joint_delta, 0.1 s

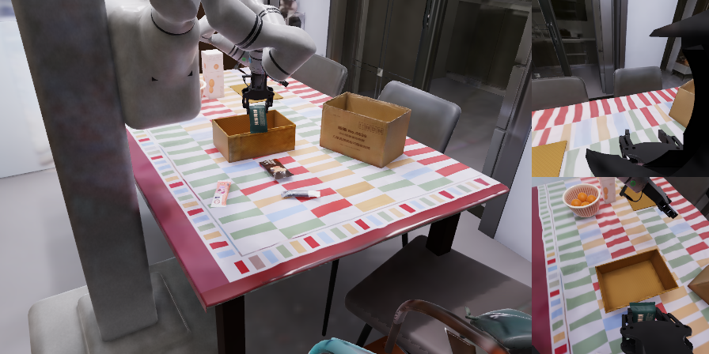R joints 60 114 -113 -97 -130 -96 184, 289 45 173, 11 31 -94, 94 -34 0, 47. L joints -22 -118 52 72 134 58 -128, 527 304 151, 78 -25 -57, -29 -96 2, 62. Camera -262 -1012 622, 42 76 -49, 88 -48 1

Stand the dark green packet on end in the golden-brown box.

R456512504531507628381493
